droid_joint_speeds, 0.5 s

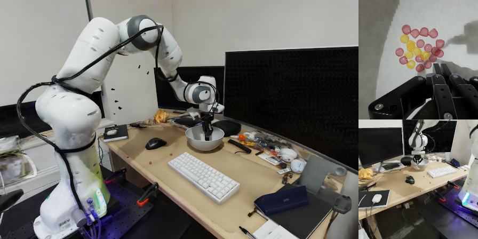R joints -3 37 -9 -105 7 141 28, 631 -130 44, 0 0 -100, 71 70 0, 7. Camera -217 -560 503, 76 56 -34, 58 -81 -4

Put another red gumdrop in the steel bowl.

[0.00, 0.00, 0.00, 0.00, 0.00, 0.00, 0.00, 1.00]
